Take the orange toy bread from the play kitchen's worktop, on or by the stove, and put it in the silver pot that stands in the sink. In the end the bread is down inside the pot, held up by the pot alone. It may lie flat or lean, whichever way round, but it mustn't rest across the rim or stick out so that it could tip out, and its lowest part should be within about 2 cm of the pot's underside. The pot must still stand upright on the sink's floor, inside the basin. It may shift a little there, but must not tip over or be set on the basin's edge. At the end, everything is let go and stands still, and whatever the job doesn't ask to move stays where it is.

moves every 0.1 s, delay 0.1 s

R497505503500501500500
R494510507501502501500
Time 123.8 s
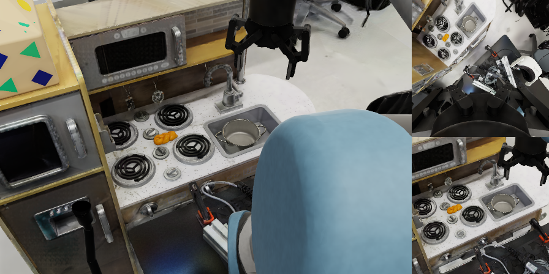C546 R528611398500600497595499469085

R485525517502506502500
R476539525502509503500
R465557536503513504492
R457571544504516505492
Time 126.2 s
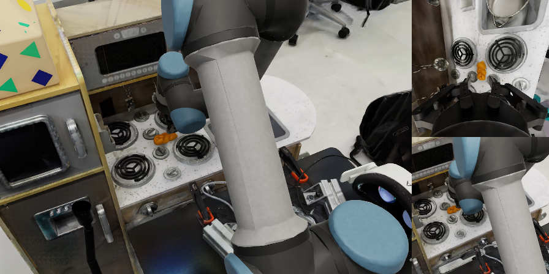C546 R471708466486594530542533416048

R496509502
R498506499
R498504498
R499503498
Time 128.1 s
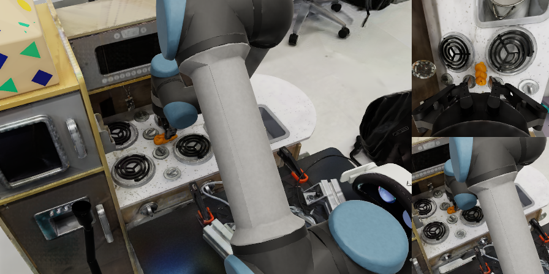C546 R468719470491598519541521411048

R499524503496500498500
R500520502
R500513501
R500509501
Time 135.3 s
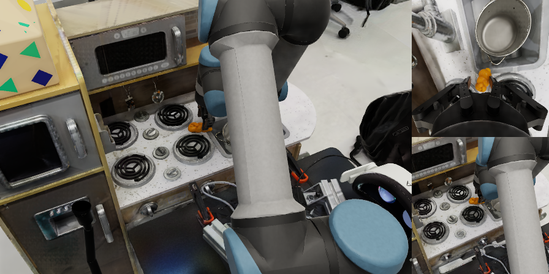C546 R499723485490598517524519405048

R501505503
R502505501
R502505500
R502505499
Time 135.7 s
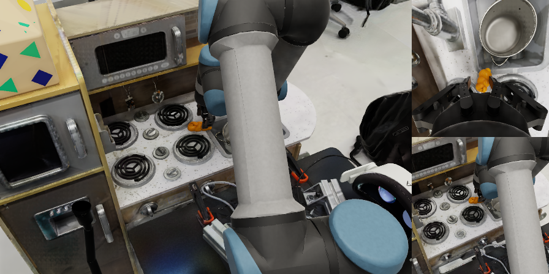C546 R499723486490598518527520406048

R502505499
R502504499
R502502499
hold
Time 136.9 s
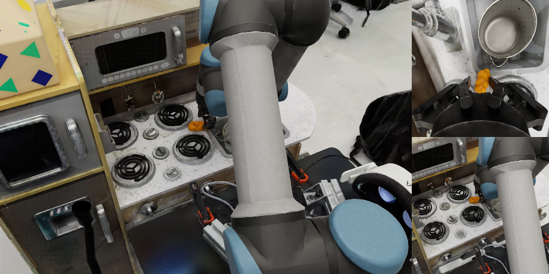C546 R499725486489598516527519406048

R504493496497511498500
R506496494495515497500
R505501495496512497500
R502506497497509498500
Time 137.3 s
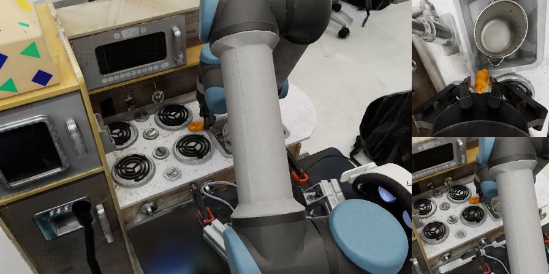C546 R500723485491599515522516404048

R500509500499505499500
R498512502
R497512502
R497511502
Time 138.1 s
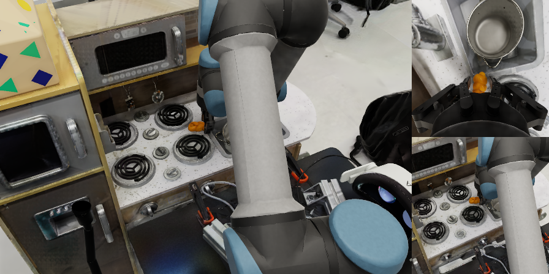C546 R501727484494599512514513402048

R497500501
R497500501
R498500501
hold
hold
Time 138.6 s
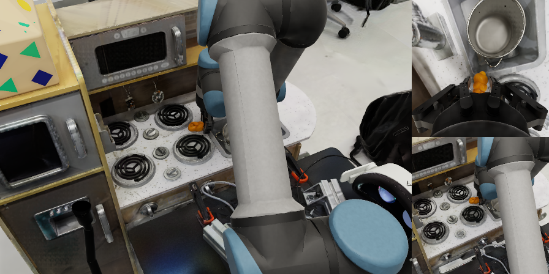C546 R501728485494599513514514402048

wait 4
R500501500
R500501500500500500460
R501501500500500500460
R500501500500500500460
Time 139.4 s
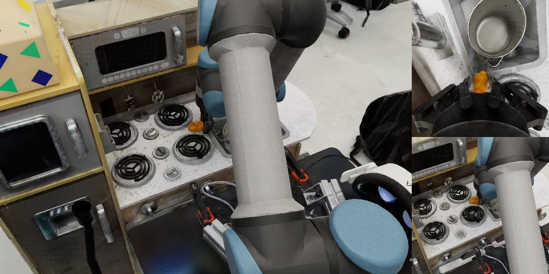C546 R501728485494599513514514402047

hold
R500499499500500500464
R500499499500500500465
R500500499499500500466
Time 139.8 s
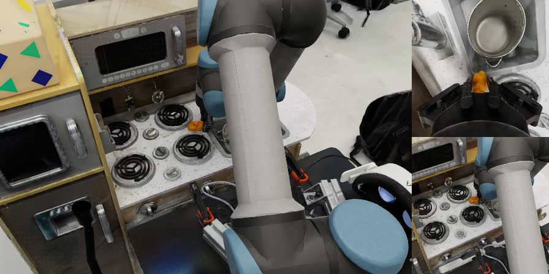C546 R501728485494599513514514402034

hold
hold
hold
hold
hold
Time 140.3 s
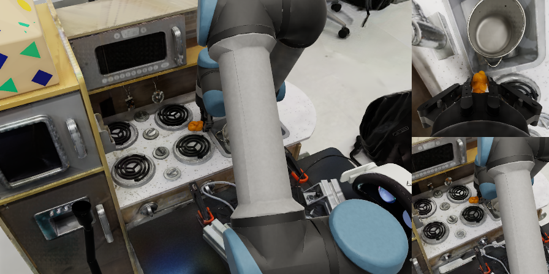C546 R501727485494599513514514402034

R501494498
R501488498
R504472496
R507457495
R533456496497500498490
R558459496494500497490
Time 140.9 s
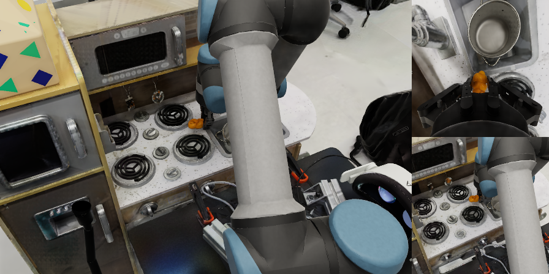C546 R501724484494599512514513402034

R577477497492500496490
R589492498491500496490
R583506498491500496490
R573516498492500497490
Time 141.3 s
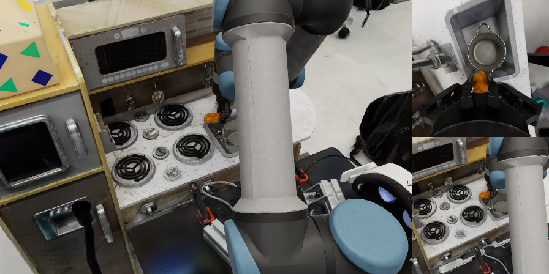C546 R517716483497600506515507401034

R556517498494500497490
R541516498496500498490
R527511499497500499490
R516507499
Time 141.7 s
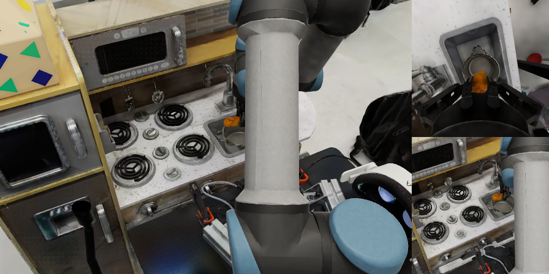C546 R530720482499600501515501401034

R509504500
R505502500
R504501500
R503500500
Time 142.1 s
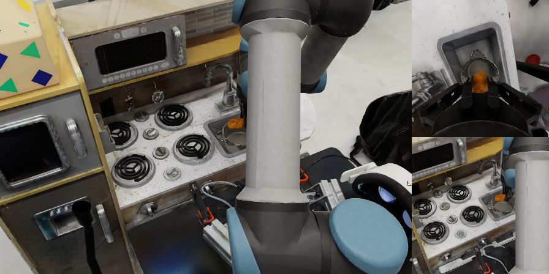C546 R534721482499600500515500401034

R502500500
hold
hold
hold
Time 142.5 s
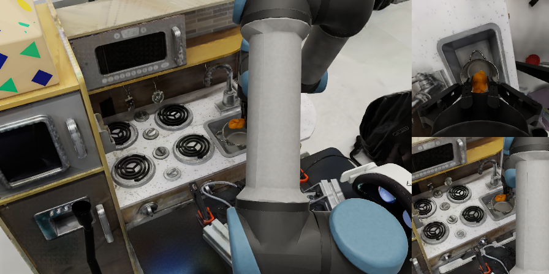C546 R534721482499600500515500401034

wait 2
R500505500
R500511501
R500525501
R500537502501500499490
R500544502
R500546502
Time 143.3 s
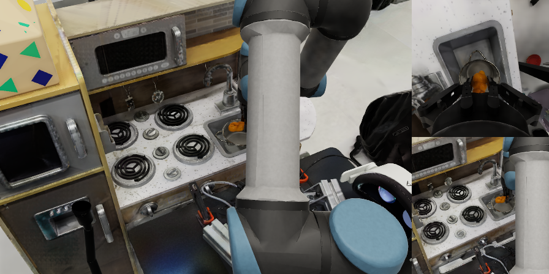C546 R535726482499600500515500401034

R499541501
R499534501
R498527500
R498521500
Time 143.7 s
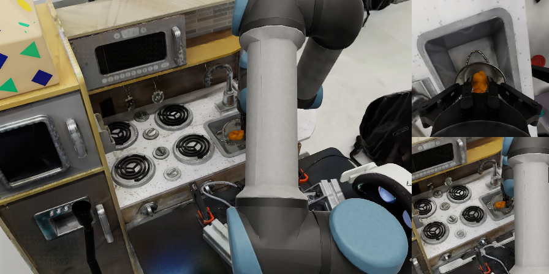C546 R535736482500600500515500401034

R498515500
R498509500
R498505500
R498503500
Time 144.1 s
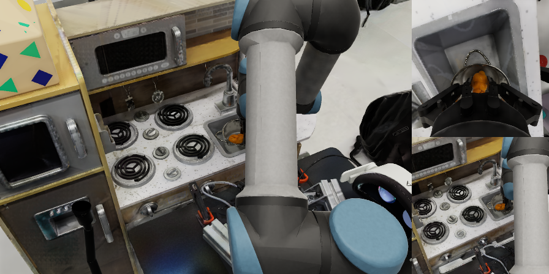C546 R535740482500600500515500401034

R498501500
R498501500
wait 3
R499499500500500500514
R500499500500500500509
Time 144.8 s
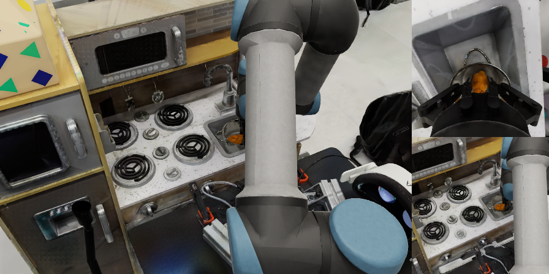C546 R534741482500600500515500401034

R500499500500500500509
R501499500500500500509
hold
R501498500
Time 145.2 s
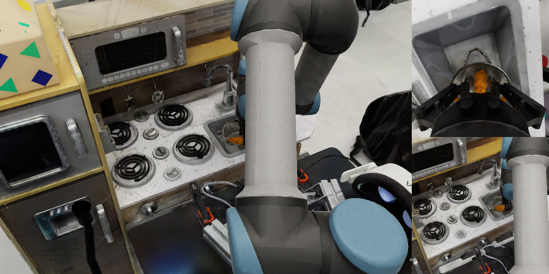C546 R534741482500600500515500401043

R501492500
R501486500
R500471500
R500457500
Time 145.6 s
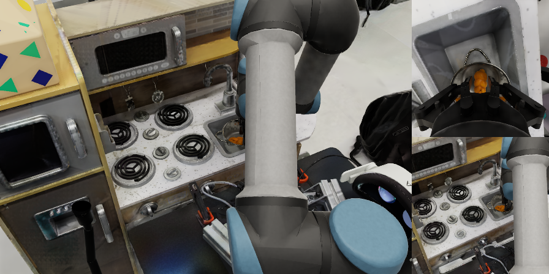C546 R534740482500600500515500401043

R502436497500500500507
R503419495500500500507
R506411489500500500526
R509409483500500500526
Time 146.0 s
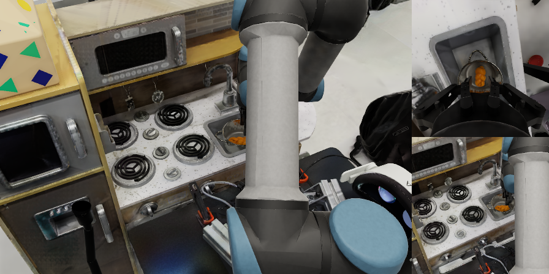C546 R534726482500600500515500401046

R510419481500500500532
R510429480500500500531
R509446483500500500521
R507460487500501500516
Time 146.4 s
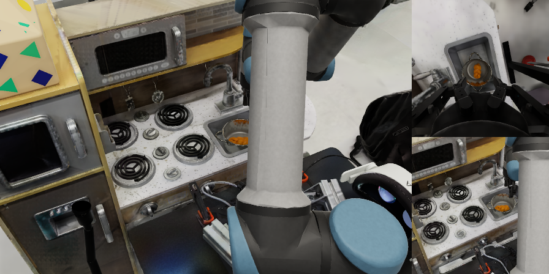C546 R536708479500600500515500401069

R506475491
R504485495
R503492497
R503496498
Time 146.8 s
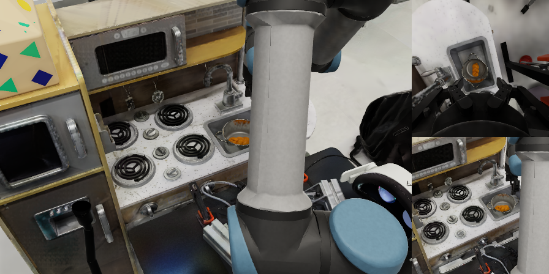C546 R537699476500600501515501401085

R502498499
R502499499
R502499499
hold
hold
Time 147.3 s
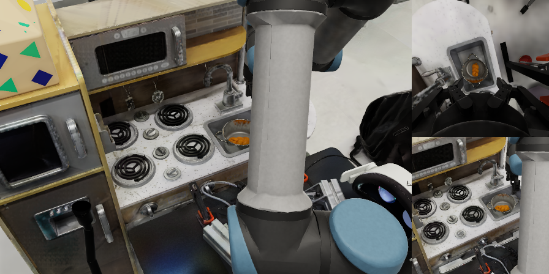C546 R537698475500600500515500401085

hold
hold
hold
hold
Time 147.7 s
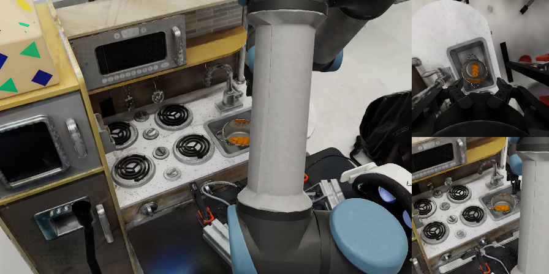C546 R538698475500600500514500401085

hold
hold
hold
hold
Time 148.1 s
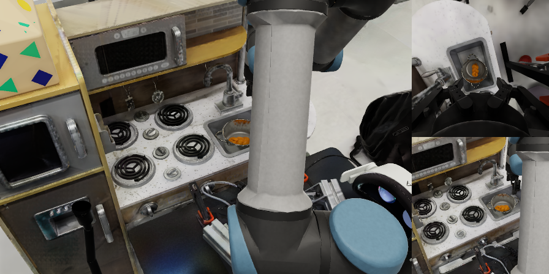C546 R538698475500600500514500401085

hold
hold
hold
hold
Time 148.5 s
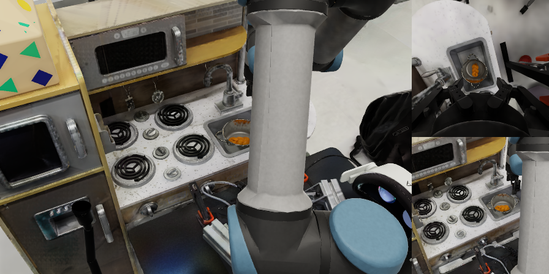C546 R538698475500600500514500401085

done
